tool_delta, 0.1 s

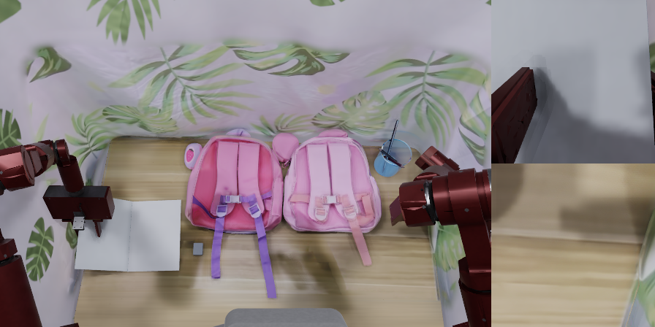R 457 1137 325, 2 100 1, 100 -2 3, 92. L -448 1148 298, -5 91 -42, -100 -6 -1, 48. Camera 1228, -1 92 40, 100 1 0

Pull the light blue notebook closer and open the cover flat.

R500500500 L495502513501500500505
